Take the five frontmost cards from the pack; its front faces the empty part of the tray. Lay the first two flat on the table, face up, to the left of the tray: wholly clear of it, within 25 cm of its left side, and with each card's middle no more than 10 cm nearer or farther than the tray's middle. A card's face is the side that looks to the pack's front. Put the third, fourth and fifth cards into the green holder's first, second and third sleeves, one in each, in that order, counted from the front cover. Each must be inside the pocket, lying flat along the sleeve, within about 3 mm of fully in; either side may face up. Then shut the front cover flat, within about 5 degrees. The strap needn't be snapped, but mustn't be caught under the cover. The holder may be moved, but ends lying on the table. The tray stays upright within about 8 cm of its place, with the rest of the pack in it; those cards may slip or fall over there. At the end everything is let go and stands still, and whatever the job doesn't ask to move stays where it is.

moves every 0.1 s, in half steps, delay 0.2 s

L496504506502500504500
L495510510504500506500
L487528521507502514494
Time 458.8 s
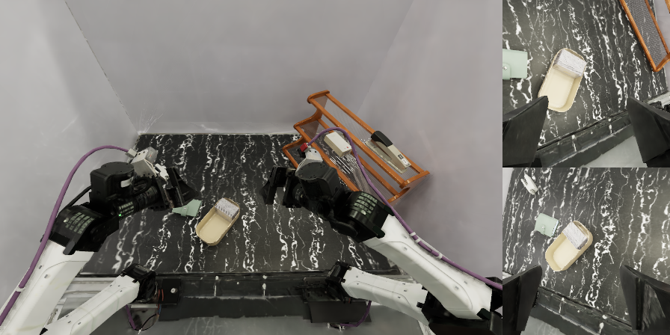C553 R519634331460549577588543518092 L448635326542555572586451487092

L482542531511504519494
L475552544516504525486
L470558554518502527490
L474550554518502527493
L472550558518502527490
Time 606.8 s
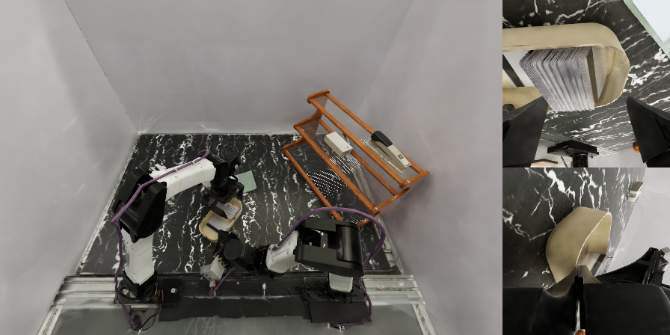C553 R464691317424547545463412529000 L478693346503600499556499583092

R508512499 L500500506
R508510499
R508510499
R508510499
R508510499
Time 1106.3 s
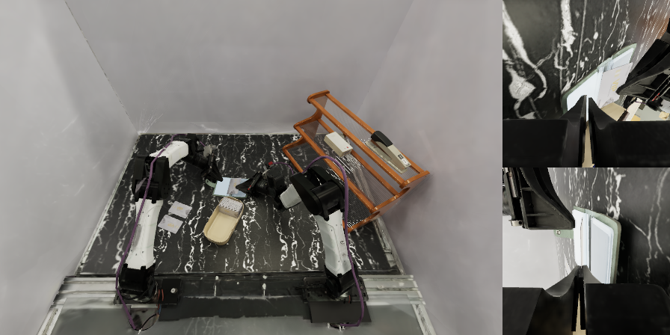C553 R486703377425533557534594491001 L464702387575566496567425499000

L498506498
L498506498
L498506498
L498506498
L498506498
L498506498
L498506498
L498506498
R498498502500498500500 L498506498
R496498502 L498506498
R494498504500496502500 L498506498
R492498505500494502500 L498506498
R492498505500494502500 L498506498
R492498505 L498506498
R492496507 L498506498
R492498507 L498506498
R494498506 L498506498
R496496504 L498506498
R498496504 L498506498
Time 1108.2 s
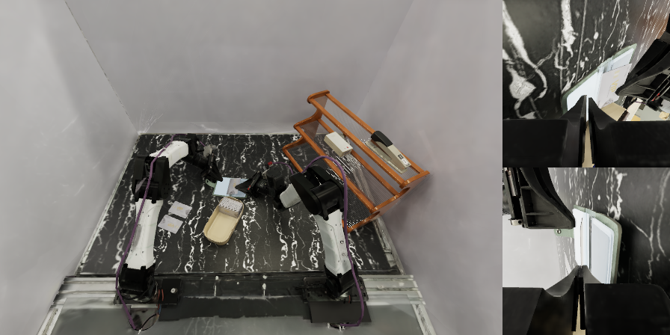C553 R485703377423533555534594491000 L464702387574567496567425499000

R500496504 L500506498
L498506498
L500506498
L500506498
L498506498
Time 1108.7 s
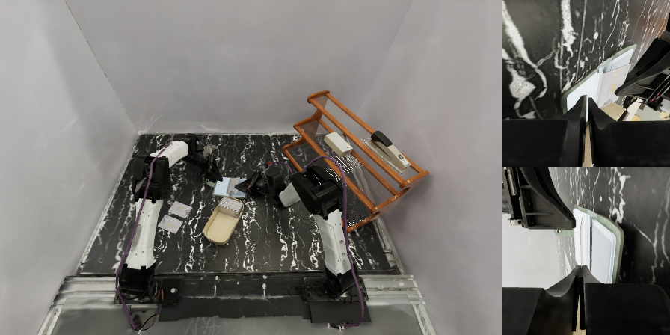C553 R485703377423533554534594491000 L464702387574567496567425499000

L500506498
R498498502 L500506498
R496498502502500502500 L500506498
R492498505 L500506498
R490500505502500504500 L500506498
R488498505 L500506498
R486500505502500506500 L500506498
R488498503 L500506498
R490498503 L500506498
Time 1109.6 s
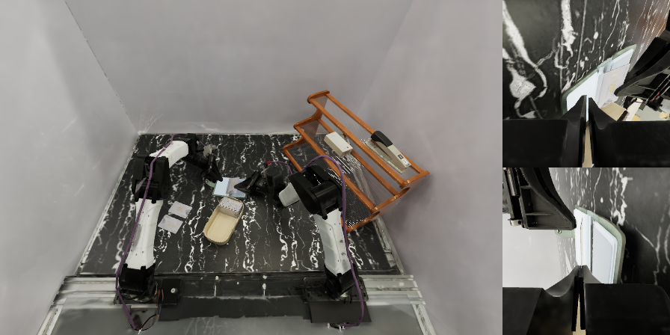C553 R484703377422532553533594491001 L464702387574567496567426499000

R492498503 L500508496
R492498503 L500508498
R492498503 L500508496
R494498502 L500508498
R494498502 L500506498
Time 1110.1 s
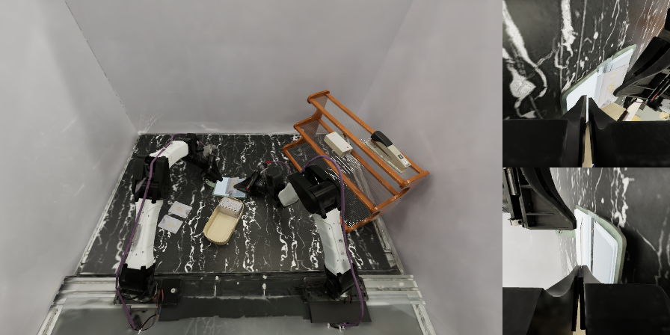C553 R484704378421531553532594492001 L464702387574567496567426499000

R496496502 L500508496
R496496502 L500508496
R498496502 L500506498
L500508498
L500508498
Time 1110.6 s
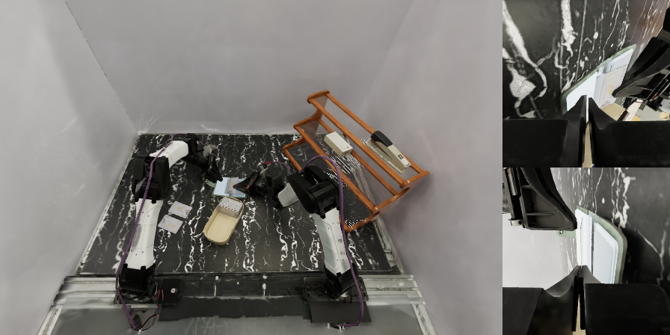C553 R483704378421530553531595492001 L464702387574567496567426499000

L500508498
L500508496
L500508496
L500508498
R498498502 L500508496
R494498502 L500508498
R492498503 L500508498
R490498503 L500508498
R488498503502500502500 L500508498
R490498503 L500508496
R492498503 L500508496
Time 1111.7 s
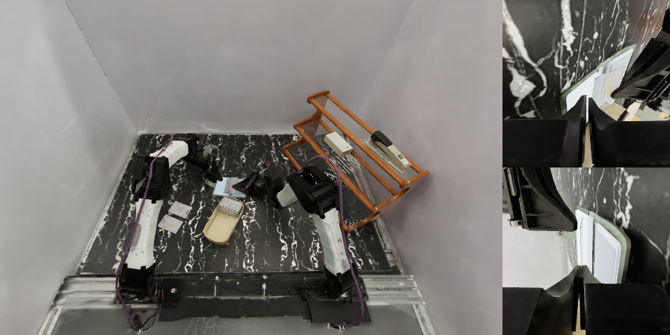C553 R482704378421530554531595492001 L464702387574567496567426499000

R494498502 L500508496
R496498502 L500508498
R496498502 L500508498
R496498502 L500508496
R496498502 L500508498
R496498502 L500508496
R496498502 L500508496
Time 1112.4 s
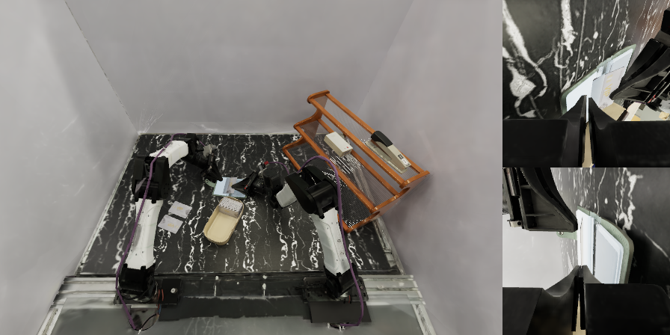C553 R481704378421530554530595492001 L464702387574567496567426499000

R496498502 L500508496
R496498502 L500508498
R496498502 L500508496
R496498502 L500508498
R496496502 L500508496
R498500502500500500514 L500508498
R500502502500502500510 L500508498
R504504502498502496515 L500508498
R512516497495502490506 L500508496
R522524494492504478505 L500508496
R533534490492506466500 L500508496
R541536487489506457500 L500508496
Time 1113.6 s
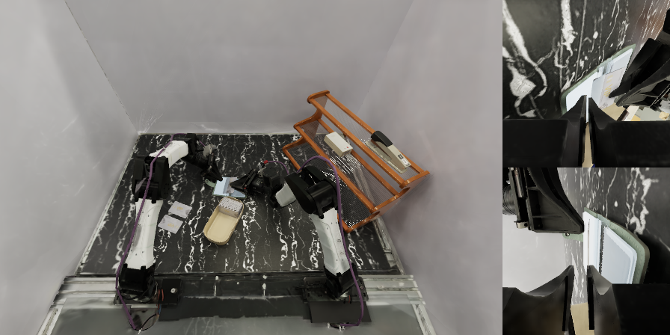C553 R480702379421528554528596492016 L464702387574567496567426499000

R551536482489506451500 L500508496
R561526482489502453500 L500508496
R567516479489500455500 L502508496
R561506480497488458500 L502506496
R555500480503480460500 L502506496
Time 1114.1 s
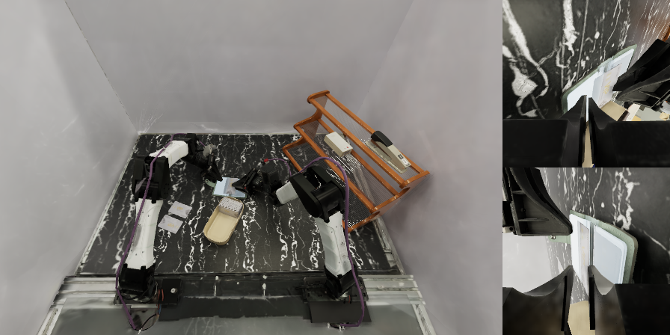C553 R484703378428542556544589490017 L463702387574567496567426499000

R547500483510474465507 L502506496
R543500483512470469507 L502506496
R541506477512468469508 L502506496
R536506475510466471500 L502506496
R535500478512468473506 L502506496
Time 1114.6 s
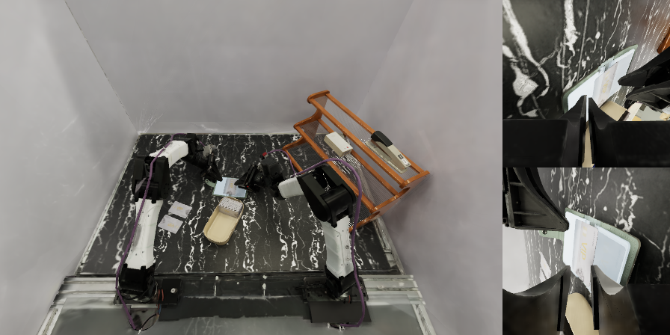C553 R487700379431549554559581502024 L463702387574568496568426499000

R535494480512468475505 L502506496
R535492482512468477507 L502506496
R535490482513468479500 L502506496
R531488484515468479508 L502506496
R529488484515466479505 L502506496
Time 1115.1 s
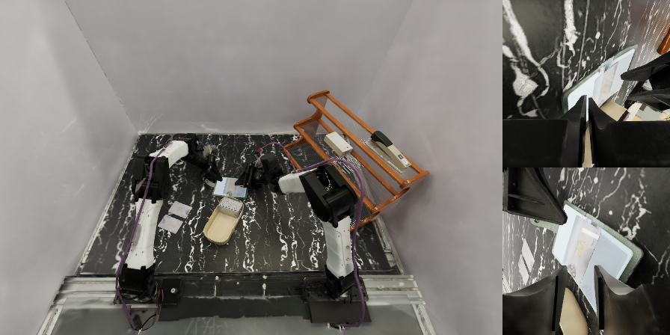C553 R488698381429551549566572522033 L463702387574568496568426499000

R523488480517464479509 L502506496
R520490477519462479506 L502506496
R522498472518460477510 L502506496
R522502468518458475506 L502506496
R522502470518460477508 L502506496
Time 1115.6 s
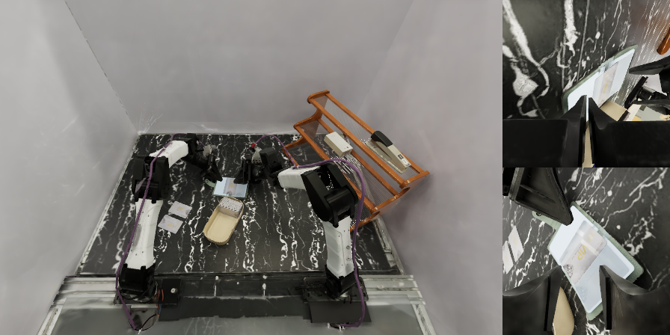C553 R487695383426550544567560544045 L463702387574568496568426499000

R522504470517462479505 L502506496
R522510468513464481508 L502506496
R520510467511464481505 L502506496
R516510467511462481508 L502506496
R514514465513460481505 L502506496
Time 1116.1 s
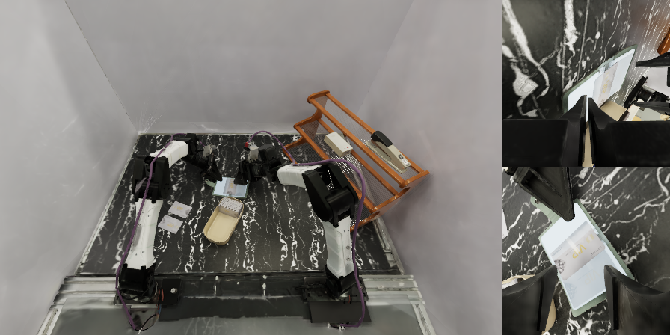C553 R486692384424551540563544564057 L463702387574568496568426499000

R511518463513460481509 L502506496
R511524461511460481506 L502506496
R511528459509460481509 L502506496
R511530461509460483505 L502506496
R511534461507460483508 L502506496
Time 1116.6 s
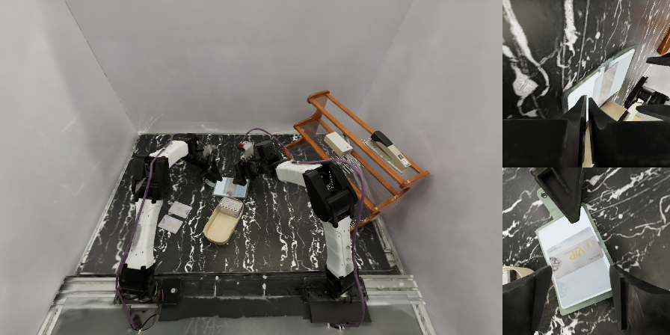C553 R484689385421551535553527580069 L463702387574568496568426499000

R511540459507462481505 L502506496
R509544461507462481511 L502506496
R507544461509460483508 L502506496
R501550462505464486509 L502506496
R501554464499468488500 L502506496
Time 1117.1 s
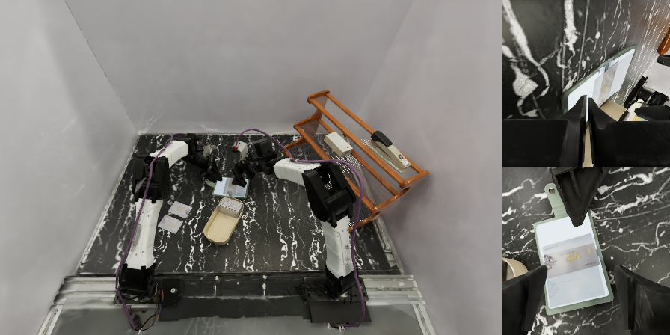C553 R481686386419551529539510591082 L463702387574568496568426499000

R501558462493474488500 L502506496
R505554462489480489500 L502506496
R509550461489482491500 L502506496
R509548461489482491500 L502506496
R509548463489482491500 L502506496
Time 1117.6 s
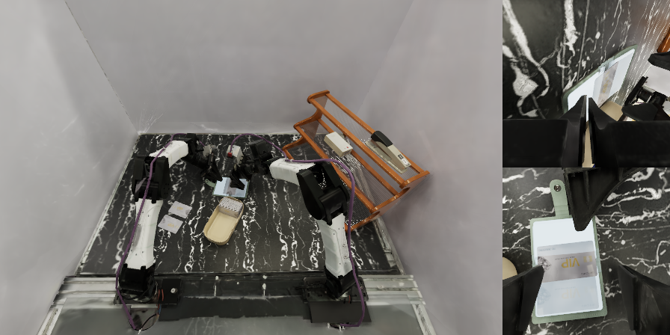C553 R477689386418551524528499596088 L463702387574568496568426499000

R507550463489482491500 L502506496
R509546463487484493500 L502506496
R513542463485488493500 L502506496
R518536465483490493500 L502506496
R518534465484490495500 L502506496
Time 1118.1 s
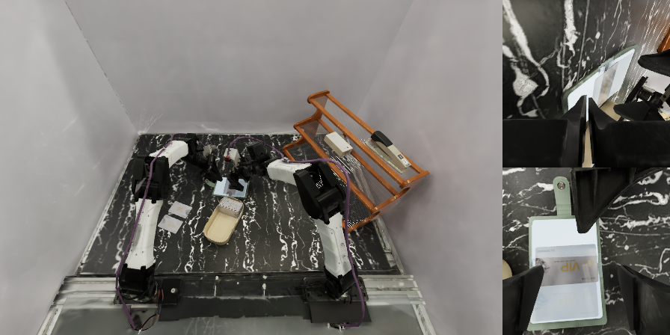C553 R475691385418552522523495597088 L463702387574568496568426499000

R518534465484490495500 L502506496
R520534465484490495500 L502506496
R520534467483492493500 L502506496
R520534471483496493500 L502506496
R518530477485498493500 L502506496
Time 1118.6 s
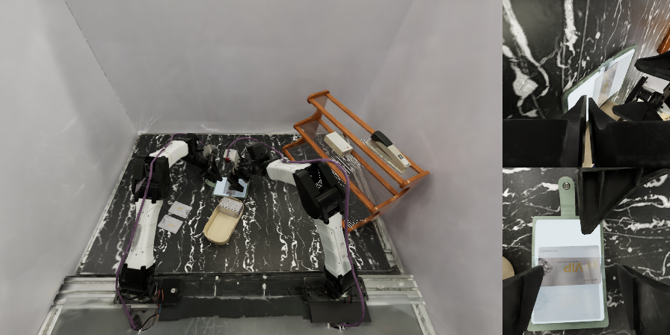C553 R475692384417552519519496598088 L463702387574568496568426499000

R515522483490500495500 L502506496
R511516489494500496500 L502506496
R508510495 L502506496
R504502502 L502506496
R502498506 L502506496
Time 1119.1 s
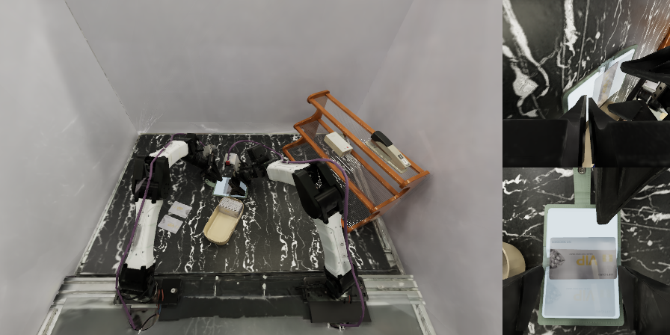C553 R476696380418556513517502598088 L463702387574568496568426499000

R502498506 L502506496
R502498506 L502506496
R500498504 L502506496
L502506496
L502506496
L502506496
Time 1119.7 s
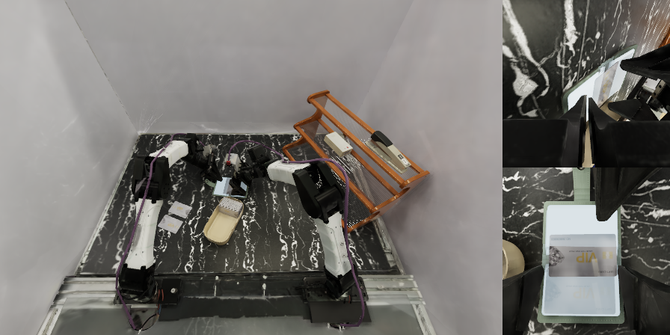C553 R477696380418556514518502598088 L463702387574568496568426499000

L502506496
L502506496
R492500505 L502506496
R486502505 L502506496
R486502505 L502506496
R481500509 L502506496
R479494515 L502506496
R479492515 L502506496
R481492511 L502506496
R483488509 L502506496
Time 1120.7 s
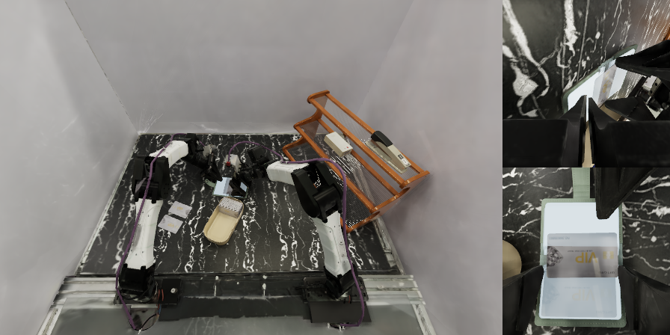C553 R477698381418556513518503598088 L463702387574568496568426499000

R483488509 L502506496
R483488509 L502506496
R483488509 L502506496
R485488509 L502506496
R491488509 L502506496
R497490508 L502506496
R501492508 L502506496
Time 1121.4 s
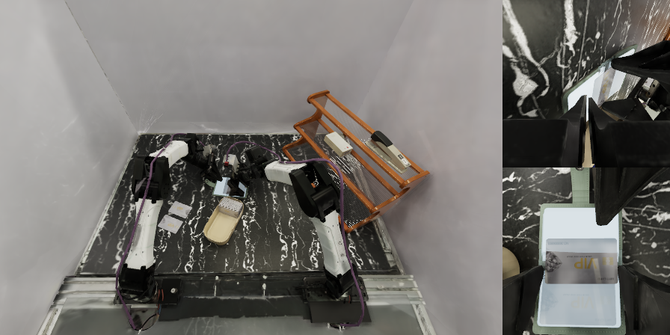C553 R475698381418556513517503598089 L463702387574568496568426499000

R501492508 L502506496
R500492506 L502506496
R500492506 L502506496
R500494506 L502506496
R500494506 L502506496
R500494506 L502506496
R500494506 L502506496
R500494506 L502506496
R498494506 L502506496
R498494504 L502506496
R498494504 L502506496
R498494504 L502506496
R500496504 L502506496
R502504494 L502506496
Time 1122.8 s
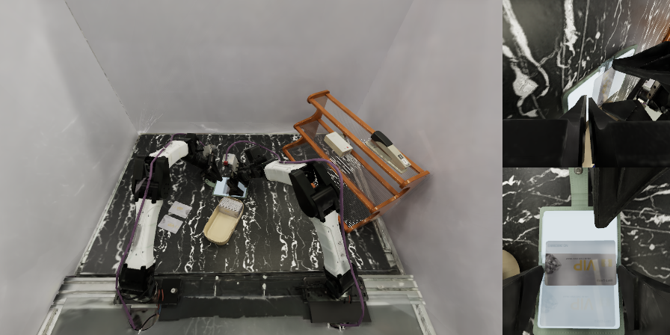C553 R474697383418555515519501598089 L463702387574568496568426499000

R505510486 L502506496
R505510486494498498500 L502506496
R505510484494498498500 L502506496
R507510479494500498500 L502506496
R505510480494498498500 L502506496
R505508482 L502506496
R501498490 L502506496
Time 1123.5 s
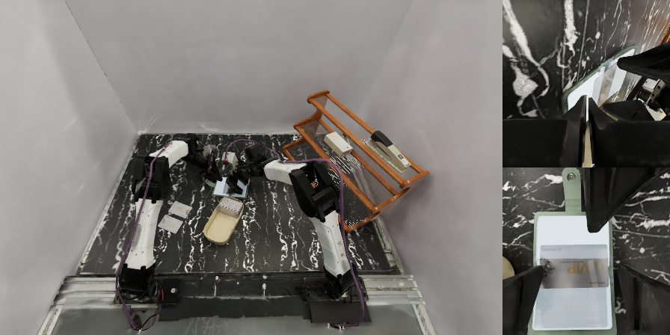C553 R474697383418555516519500598089 L463702387574568496568426499000

R501498490 L502506496
R501498490 L502506496
R501498490 L502506496
R501498490 L502506496
R501496492 L502506496
R501496492 L502506496
R502496494 L502506496
R500496496 L502506496
L502506496
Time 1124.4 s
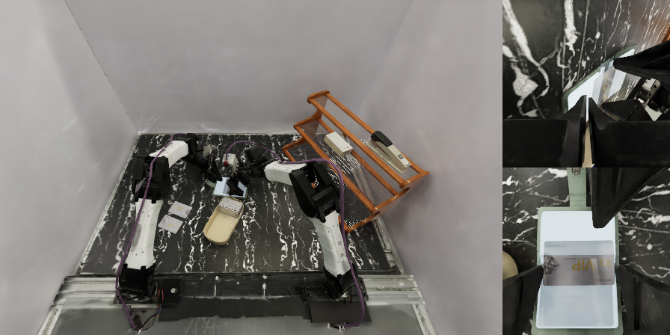C553 R474698382418556515519501598089 L463702387574568496568426499000

L502506496
L502506496
L502506496
L502506496
L502506496
R498496502 L502506496
R498496502 L502506496
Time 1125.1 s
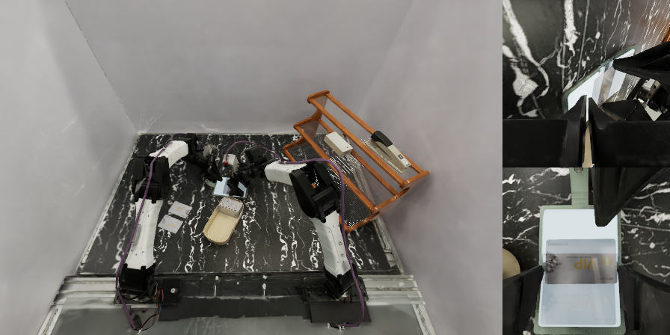C553 R475698381418556514519502598089 L463702387574568496568426499000

R498498502 L502506496
R500500502 L502506496
R500502502 L502506496
R500506502500502500500 L502506496
R500506502 L502506496
R500506502 L502506496
R500506502 L502506496
R500506502 L502506496
R500506502 L502506496
R500506502 L502506496
R500504504 L502506496
R500502504 L502506496
R500502504 L502506496
R500504502 L502506496
R500504502 L502506496
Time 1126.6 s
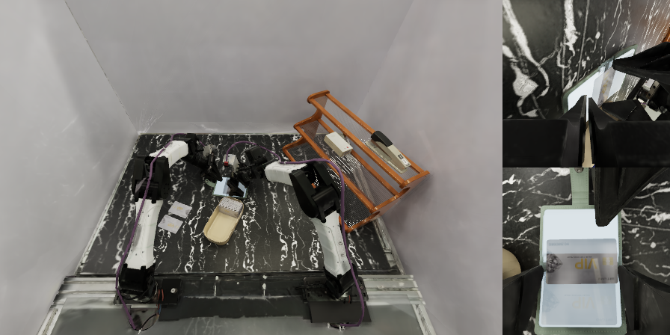C553 R475698381418556514519502598089 L463702387574568496568426499000

R502504502 L502506496
R502504502 L502506496
R502502500504500498500 L502506496
R500500500508500497500 L502506496
R500498500512500497500 L502506496
R500498500514500497500 L502506496
R502498500512500495500 L502506496
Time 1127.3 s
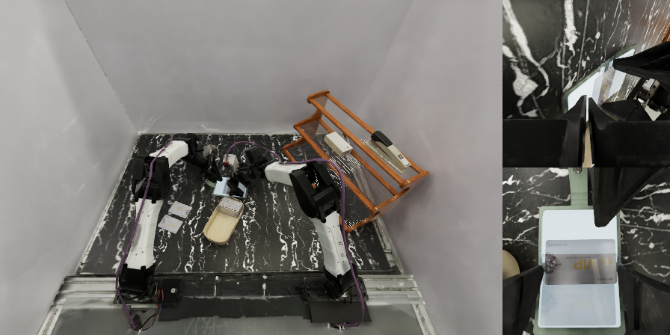C553 R475698381418555515519501598089 L463702387574568496568426499000

R502500502510500495500 L502506496
R502500504508498495500 L502506496
R502500504506498496500 L502506496
R502502506502498498500 L502506496
R502504506498498498500 L502506496
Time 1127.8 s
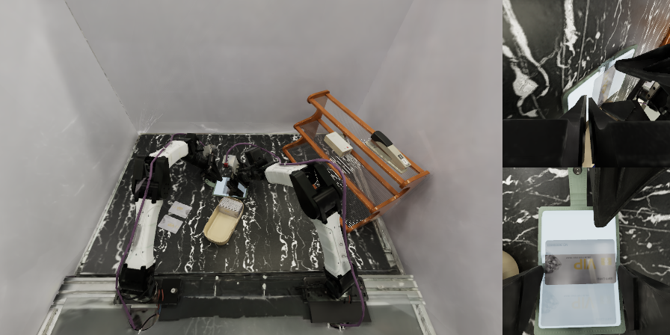C553 R475698381418555518520498598089 L463702387574568496568426499000

R502506506494498498500 L502506496
R500506506490498499500 L502506496
R500506506490498499500 L502506496
R500510504492498499500 L502506496
R502518498492496499500 L502506496
R504522496490496499500 L502506496
R504522496492496499500 L502506496
R502518496492496499500 L502506496
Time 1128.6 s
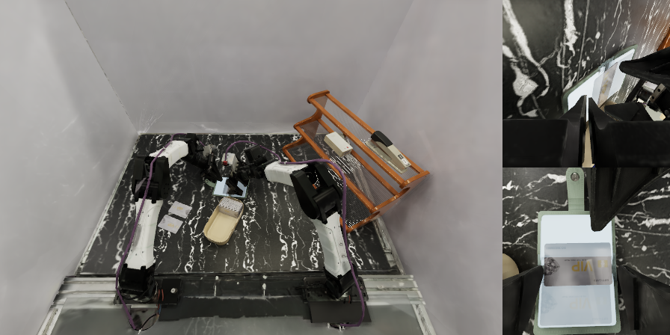C553 R474696382418555518520498598089 L463702387574568496568426499000

R502510498 L502506496
L502506496
R502496506 L502506496
R502496506 L502506496
R500498504 L502506496
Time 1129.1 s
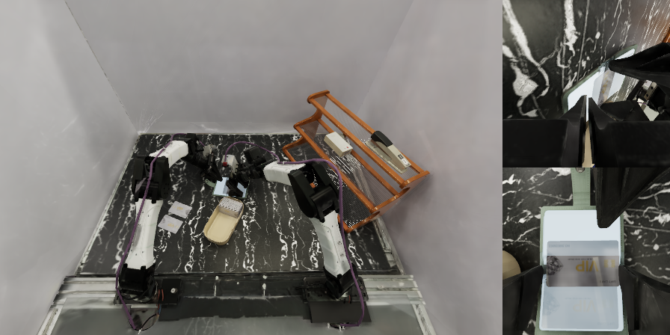C553 R474699381419557514518503598089 L463702387574568496568426499000

L502506496
L502506496
L502506496
R498500502 L502506496
R498502502 L502506496
R498504502 L502506496
R498504502 L502506496
R498504502 L502506496
R498504502 L502506496
R498502502502502500495 L502506496
R498500502502502500495 L502506496
R498500502502502500494 L502506496
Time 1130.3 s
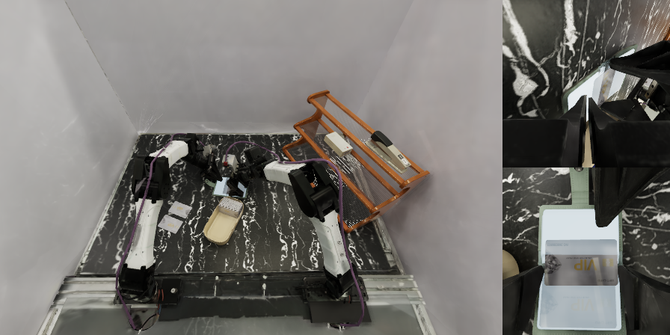C553 R474699381418556513518503598089 L463702387574568496568426499000

R500500506504502500495 L502506496
R500500506504502500495 L502506496
R500500506 L502506496
R500498506504502500507 L502506496
R500500506 L502506496
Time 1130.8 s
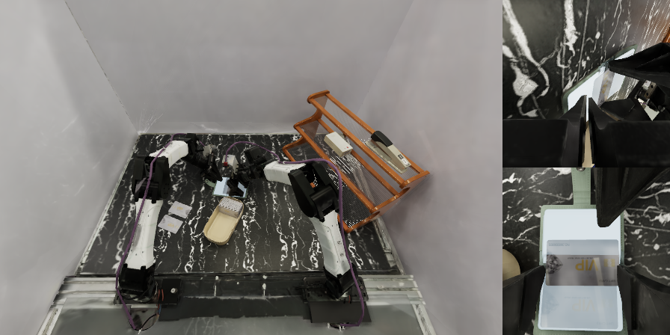C553 R474699381418556513518504598085 L463702387574568496568426499000

R500500506 L502506496
R500500504 L502506496
R500498504 L502506496
R500498504 L502506496
R500498504 L502506496
R500498504 L502506496
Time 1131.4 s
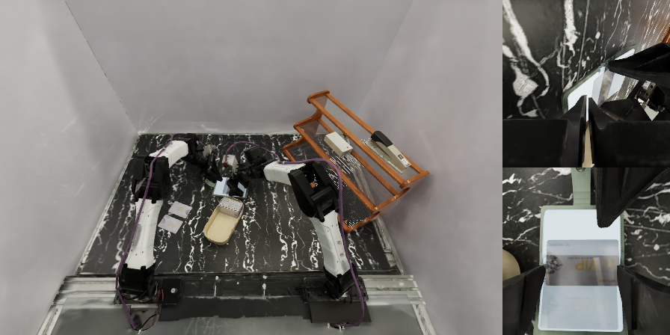C553 R474699381418556513518504598085 L463702387574568496568426499000

R502498504 L502506496
R502498504 L502506496
R502498504 L502506496
L502506496
L502506496
L502506496
L502506496
L502506496
L502506496
R500498500 L502506496
L502506496
R498498500 L502506496
R498498500 L502506496
R496498502 L502506496
R494498502 L502506496
R492496505 L502506496
R488496505 L502506496
R486496505 L502506496
R482496505 L502506498
R482496505 L502506496
R484496505 L502506496
R484496505 L502506496
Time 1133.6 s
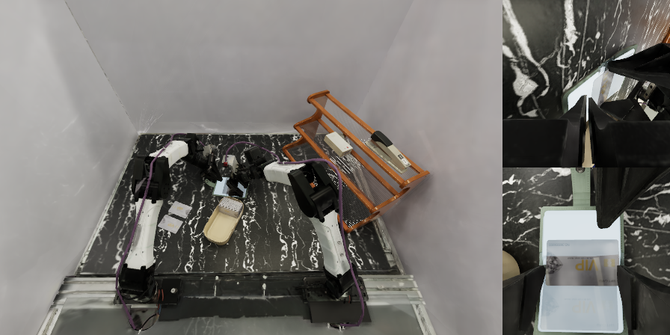C553 R474699381418556513518503598085 L463702387574568496568426499000

R484496505 L502506496
R484496505 L502506496
R486496505 L502506496
R486496505 L502506496
R486494505 L502506496
R486494505 L502506496
R486494505 L502506496
R488494505 L502506496
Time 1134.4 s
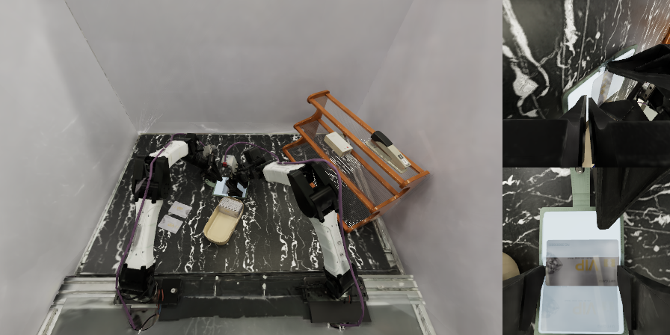C553 R473699381419556514519503598085 L463702387574568496568426499000

R488494505 L502506496
R490494505 L502506496
R494494504 L502506496
R496494504 L502506496
R498494504 L502506496
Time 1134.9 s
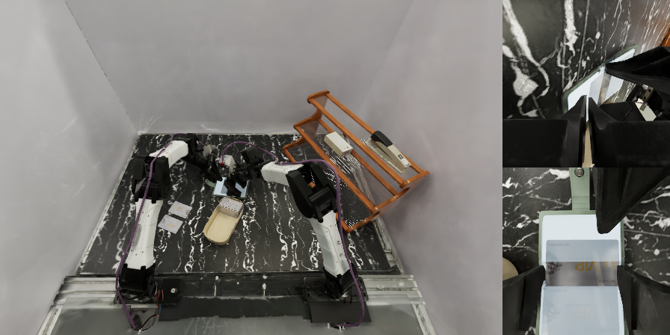C553 R472699381420558515519502598085 L463702387574568496568426499000

R496494502 L502506496
R496494502 L504506496
R494494502 L502506496
R496494502 L502506496
R496494502 L502506496
R496496500 L502506496
R494496500 L502506496
R494494500 L502506496
R494492502 L502506496
R492490505 L502506496
R492490505 L502506496
R492490505 L502506496
R492490505 L502506496
R492490505 L502506496
R492490505 L502506496
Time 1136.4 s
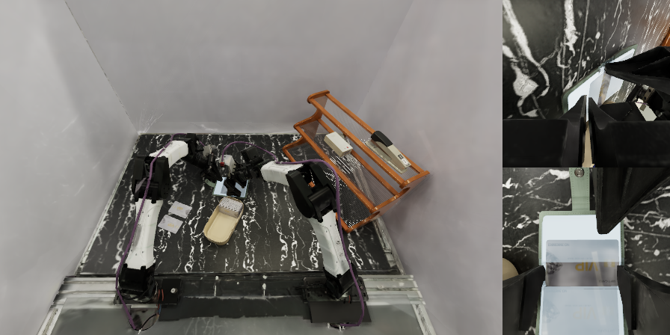C553 R472699381420558514519503598085 L463702387574568496568426499000

R492490507 L502506496
R494490506 L502506496
R494490506 L504506496
R492490505 L502506496
R492490505 L502506496
R492490505 L502506496
R494490506 L502506496
R494490506 L502506496
R494492504 L504506496
R498492504 L504506496
R504494504 L504506496
R504496506502500506514 L502506496
R502496504500498506508 L504506496
R502494506500498506506 L504506496
R506500500 L504506496
R512500497 L504506496
